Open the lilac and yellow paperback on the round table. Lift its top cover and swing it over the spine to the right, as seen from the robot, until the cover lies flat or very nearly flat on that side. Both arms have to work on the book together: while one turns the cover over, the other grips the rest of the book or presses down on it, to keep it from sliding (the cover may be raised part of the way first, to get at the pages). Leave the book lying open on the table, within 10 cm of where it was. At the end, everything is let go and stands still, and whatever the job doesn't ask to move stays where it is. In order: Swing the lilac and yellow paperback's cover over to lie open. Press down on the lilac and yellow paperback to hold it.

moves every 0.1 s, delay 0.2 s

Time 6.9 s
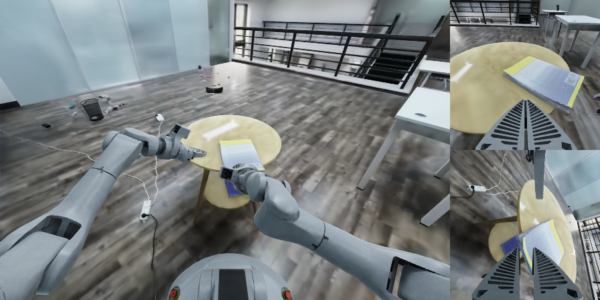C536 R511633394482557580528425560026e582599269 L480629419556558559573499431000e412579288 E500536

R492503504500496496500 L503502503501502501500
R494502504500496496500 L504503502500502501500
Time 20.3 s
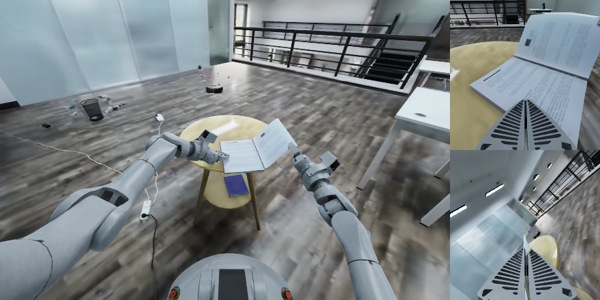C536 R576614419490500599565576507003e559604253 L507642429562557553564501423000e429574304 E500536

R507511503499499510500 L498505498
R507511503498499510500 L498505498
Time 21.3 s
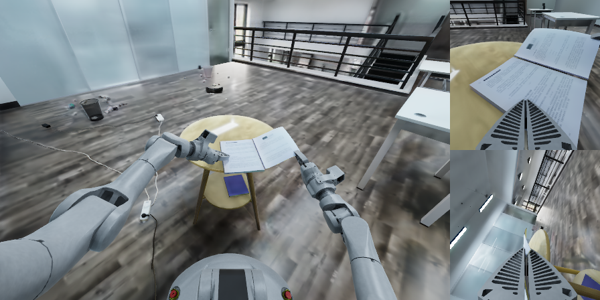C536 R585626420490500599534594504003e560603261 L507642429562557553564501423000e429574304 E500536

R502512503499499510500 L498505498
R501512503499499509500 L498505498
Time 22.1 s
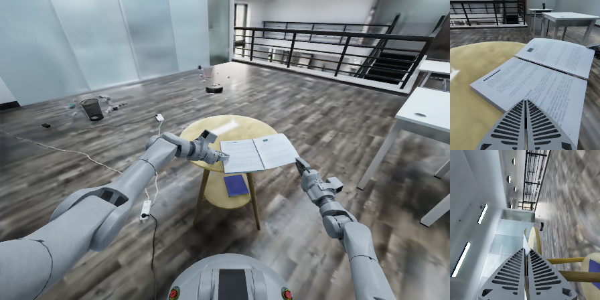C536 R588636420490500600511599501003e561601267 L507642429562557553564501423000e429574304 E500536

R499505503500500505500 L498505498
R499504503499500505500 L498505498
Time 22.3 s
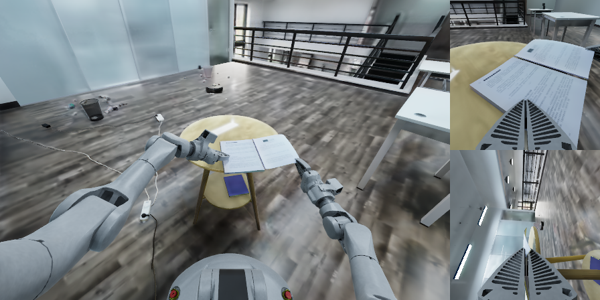C536 R588638420490500599507600501003e562601268 L507642429562557553564501423000e429574304 E500536

R498503503499499504500 L498505498
R498503502500499503500 L498505498
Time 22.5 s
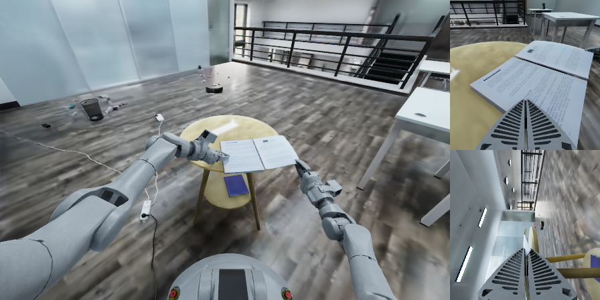C536 R588639420490500600503600500003e562600269 L507642429562557553564501423000e429574304 E500536

R499503502500500503500 L498505498
R499503502500500504500 L498505498
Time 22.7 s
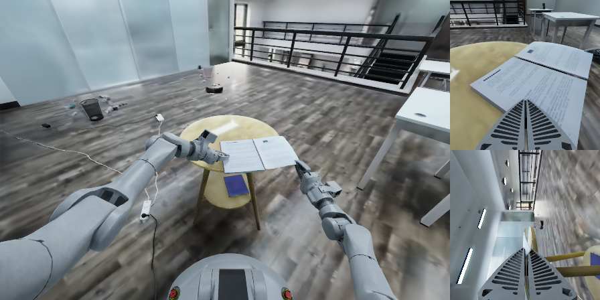C536 R588640420490501599501600500003e562600270 L507642429562557553564501423000e429574304 E500536

R499502502500500503500 L498505498
R498502503500499503500 L498505498
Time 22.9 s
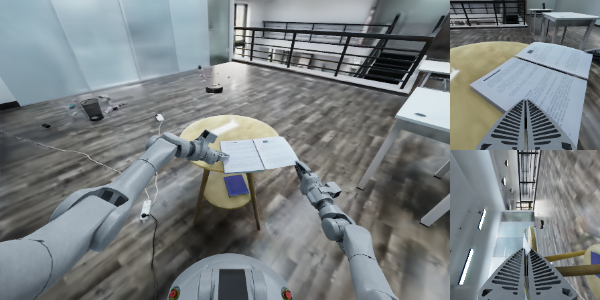C536 R588641420490500599499600500003e563600271 L507642429562557553564501423000e429574304 E500536

R498503503500499503500 L498505498
R499502502500500503500 L498505498
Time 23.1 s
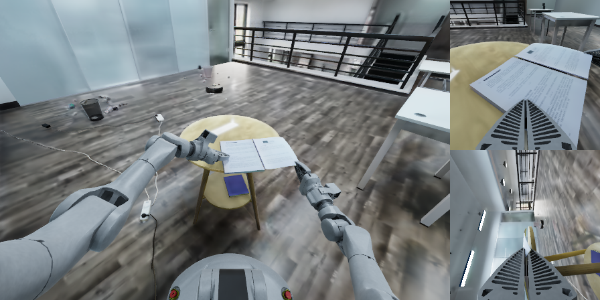C536 R589642420490500599496600499003e563600272 L507642429562557553564501423000e429574304 E500536

R499502502500500504500 L498505498
R498503502500500504500 L498505498
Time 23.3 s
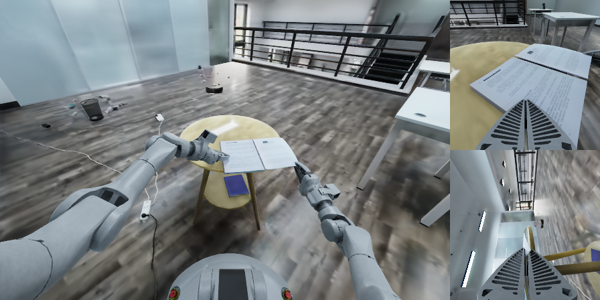C536 R589643420490500599494600499003e563599273 L507642429562557553564501423000e429574304 E500536

R498503502500500503500 L498505498
R499501503 L498505498
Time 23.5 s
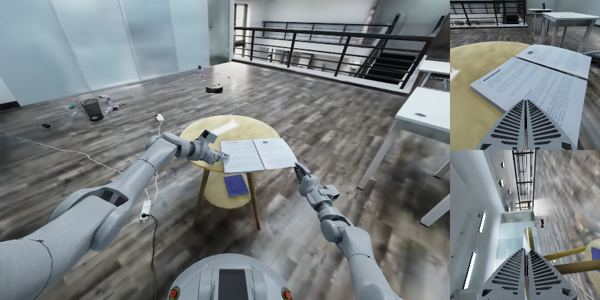C536 R589644420490500599492600499003e564599273 L507642429562557553564501423000e429574304 E500536

R499499503 L498505498
R499498502 L498505498
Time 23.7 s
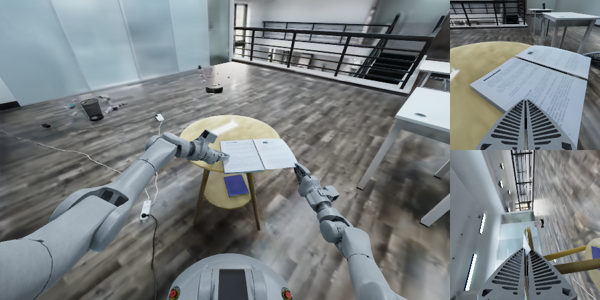C536 R589645420490500600490599499003e564599274 L507642429562557553564501423000e429574304 E500536

R499498502 L498505498
R498498502 L498505498
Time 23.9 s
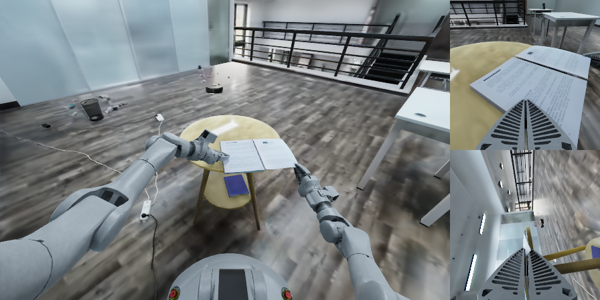C536 R589645420490500600489599499003e564599274 L507642429562557553564501423000e429574304 E500536

R499498502 L498505498
R499498502 L498505498
R499499501 L498505498
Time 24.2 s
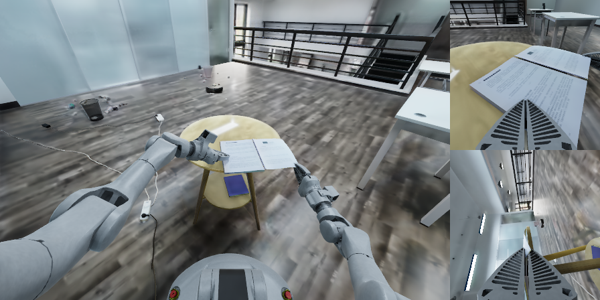C536 R589645420490500600489599499003e564599274 L507642429562557553564501423000e429574304 E500536

L498505498
R499499501500499501514 L498505498
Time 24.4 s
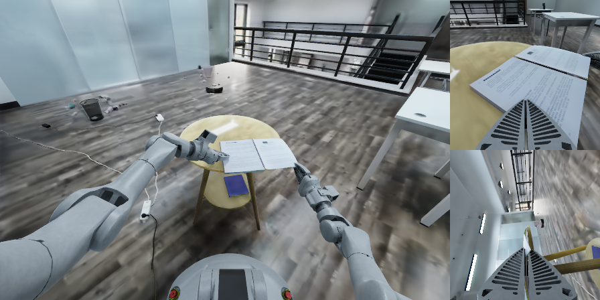C536 R589645420490500600489599499003e564599274 L507642429562557553564501423000e429574304 E500536

R499500501500499501511 L498505498
R501500500500500500506 L498505498
L498505498
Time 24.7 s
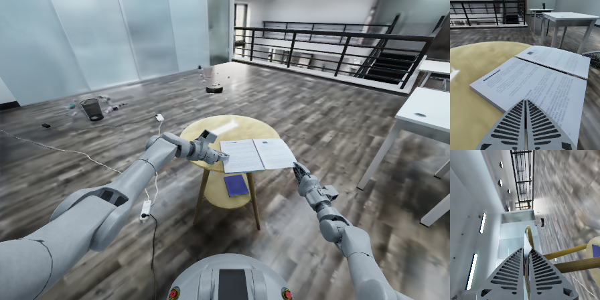C536 R588644421489500599489599499011e564598275 L507642429562557553564501423000e429574304 E500536

L498505498
R501503499 L498505498
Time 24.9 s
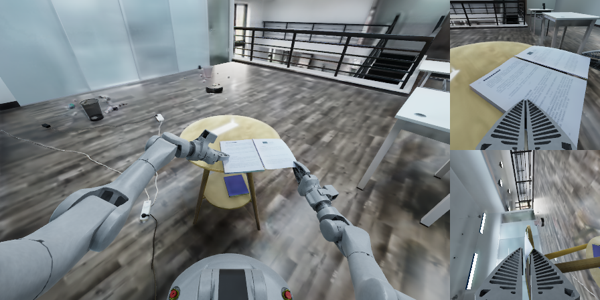C536 R588644421489500599489599499014e564598275 L507642429562557553564501423000e429574304 E500536

R501503496499500500510 L498499498
R501502493500500500510 L498493497
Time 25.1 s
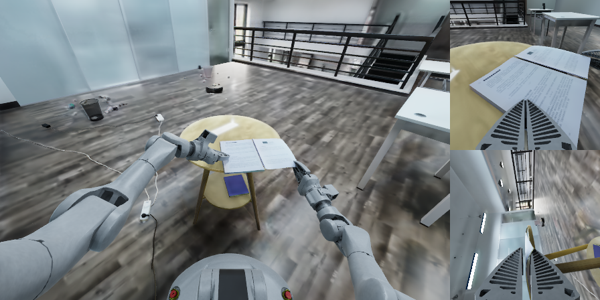C536 R588644421489500599489599499014e564598275 L507642429562557553564501423000e429574304 E500536

R500500495500500500505 L498493498
R500501492 L497491498
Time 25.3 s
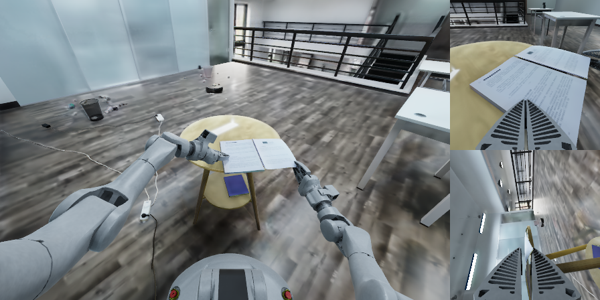C536 R588644420489500599489599499020e564599274 L506642429562558553565501424000e429574304 E500536

R500500488 L495489496
R500502486 L494488495
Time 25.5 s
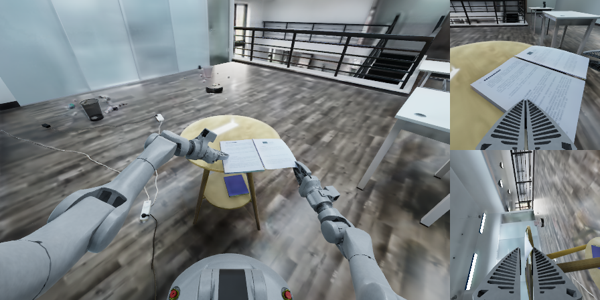C536 R589644419490500599489599499023e564599273 L506641429562558553565501424000e429574304 E500536

R499502487 L495489495
R500501488 L496490496
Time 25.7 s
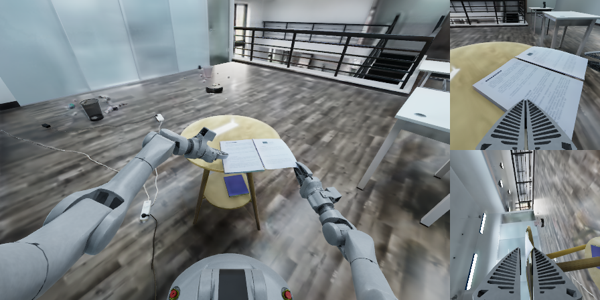C536 R589644418490500599490599499023e563600271 L505639428562558553565501424000e427574303 E500536

R500501489 L497491496
R499501492 L498492497
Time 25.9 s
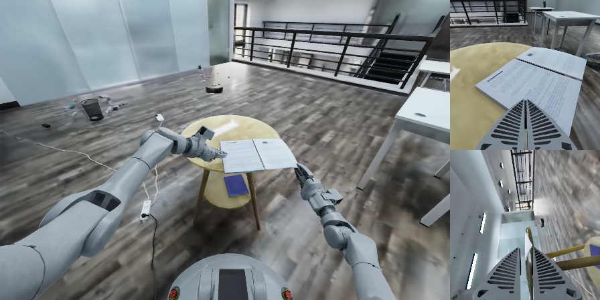C536 R589644415490500599490599499023e563601269 L504637427561558553565502424000e426575302 E500536

R499501493 L498493497
R499501493 L498494497
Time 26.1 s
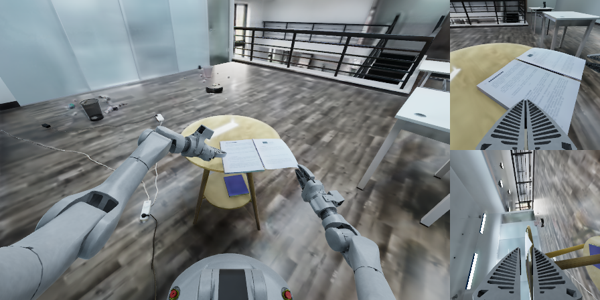C536 R590644413490500599490599499023e563601267 L503635426561558553565502424000e425575301 E500536

R499501492 L498494496
R499501493 L498494496
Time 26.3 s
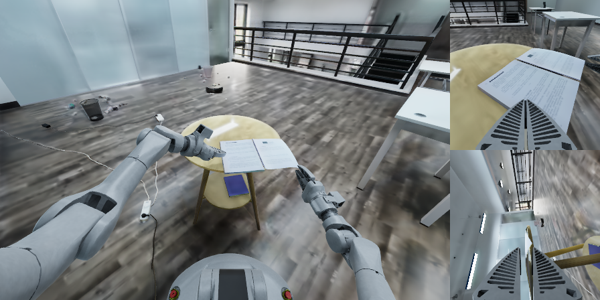C536 R590644412490500599490599499023e562602266 L502634426561558553565502424000e424575301 E500536

R500501494 L498495497
R500501494 L499496497
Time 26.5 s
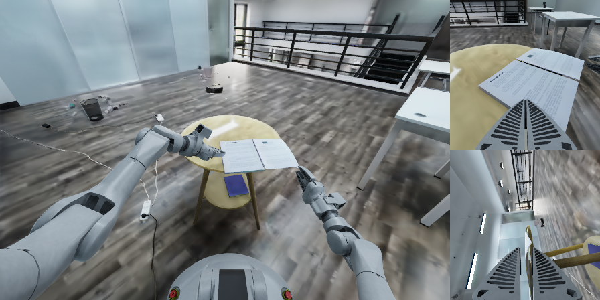C536 R590644410490500599489599499023e562602264 L501634425561558553565502424000e423575300 E500536

R499500494 L499495497
R499500494 L499495497
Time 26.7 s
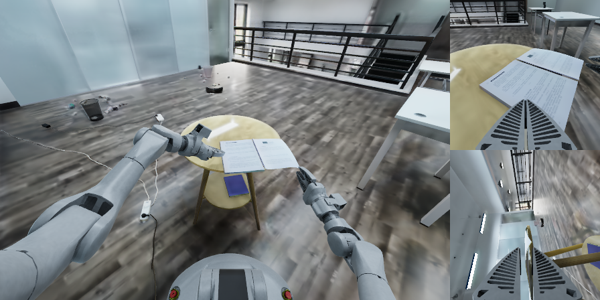C536 R590644409490500599489599499023e562602263 L500633425561558553565502424000e423576300 E500536

R499501494 L499495497
R499501495 L499495497
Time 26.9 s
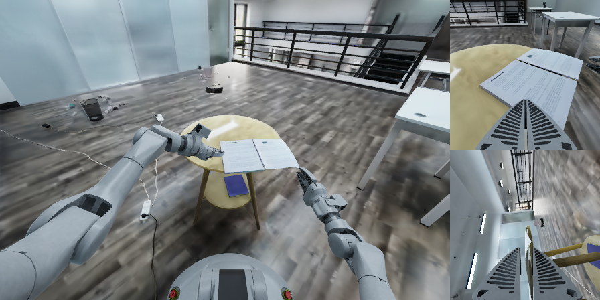C536 R590644408490500599490599499023e562602263 L500633424561558553565502424000e422576299 E500536

R499500495 L499495497
R499500494 L499495497
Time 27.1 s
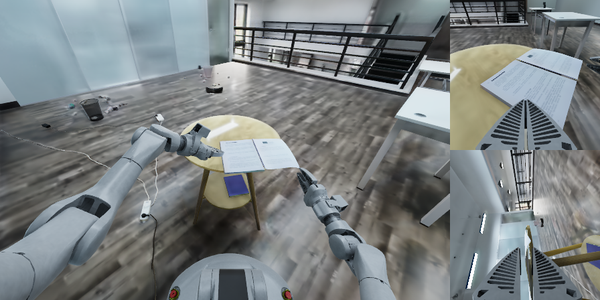C536 R590644407490500599490599499023e561602262 L499632424561558553565502424000e422576299 E500536

R499501494 L499495497
R500501494 L499495497
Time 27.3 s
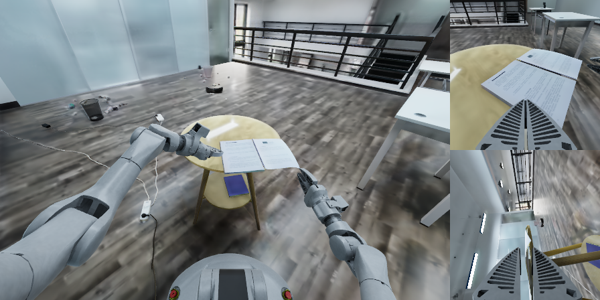C536 R590644407490500599489599499023e561603261 L499632424561558553565502424000e421576298 E500536

R500500496 L500495498
R499500498 L501496498
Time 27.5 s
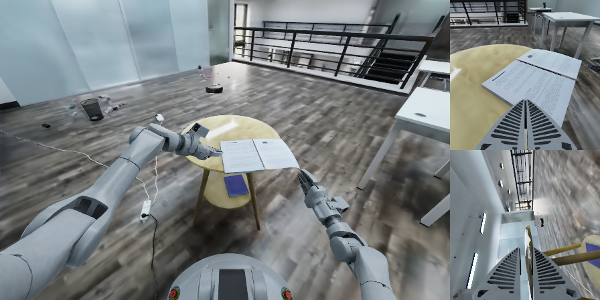C536 R590644406490500599489599499023e561603260 L498631423561558553565502424000e421576298 E500536

L502497499
L502498499
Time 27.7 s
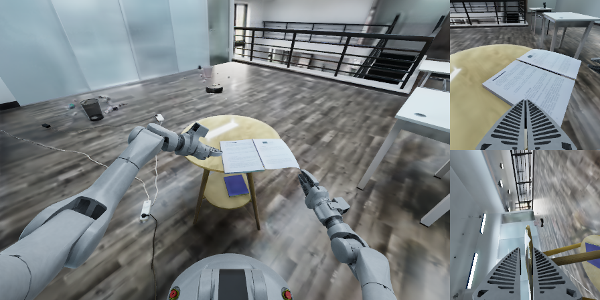C536 R590644405490500599489599499023e561603259 L498631423561558553565502424000e420576298 E500536

L502498499
L502497499
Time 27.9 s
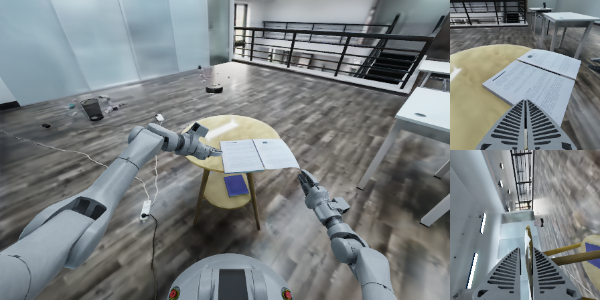C536 R590644405490500599489599499023e561603259 L498631423561558553565502424000e420576298 E500536

L501498500
hold
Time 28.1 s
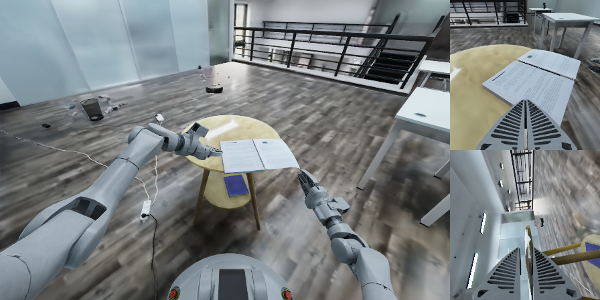C536 R590644405489500599489599499023e561603259 L498631422562558553565501424000e420576298 E500536

hold
hold
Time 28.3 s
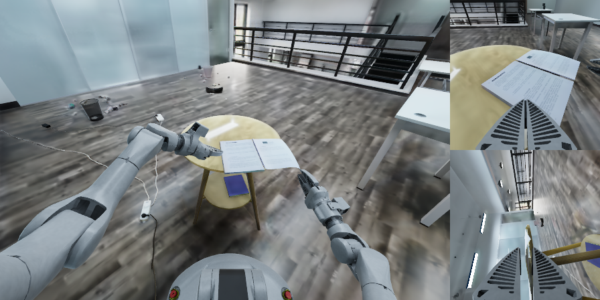C536 R590644405489500599489599499023e561603259 L498630422562558553565501424000e420576297 E500536

hold
hold
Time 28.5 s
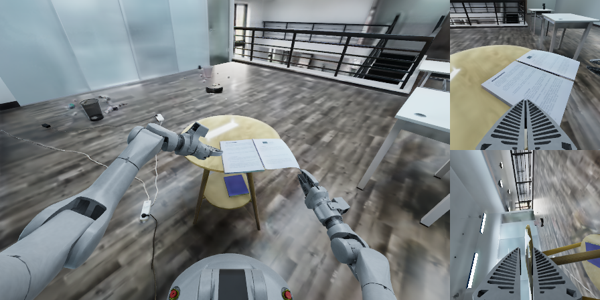C536 R590644405489500599489599499023e561603259 L499630422562558553565501424000e420576297 E500536

hold
hold
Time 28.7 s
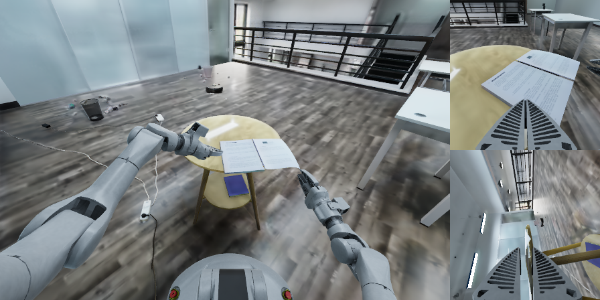C536 R590644405489500599489599499023e561603259 L498630422562558553565501424000e420576297 E500536

hold
hold
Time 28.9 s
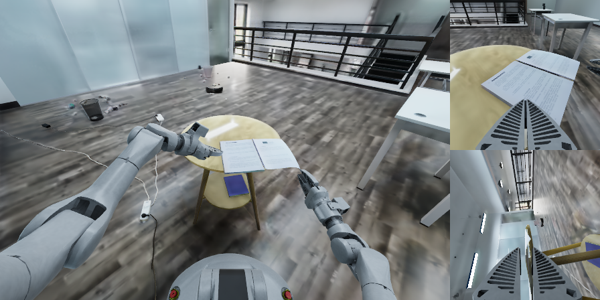C536 R590644405489500599489599499023e561603259 L498630422562558553565501424000e420576297 E500536

hold
hold
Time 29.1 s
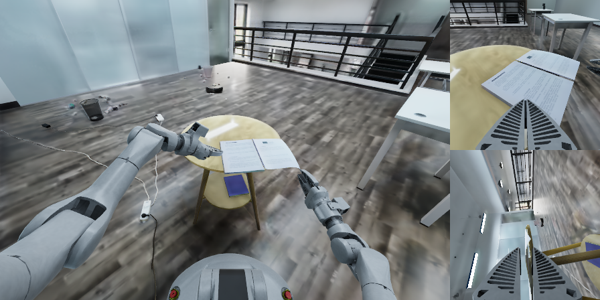C536 R590644405489500599489599499023e561603259 L498630422562558553565501424000e420576297 E500536

hold
hold
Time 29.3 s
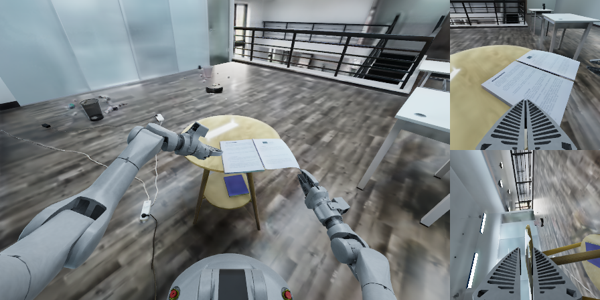C536 R590644405489500599489599499023e561603259 L498630422562558553565501424000e420576298 E500536

done
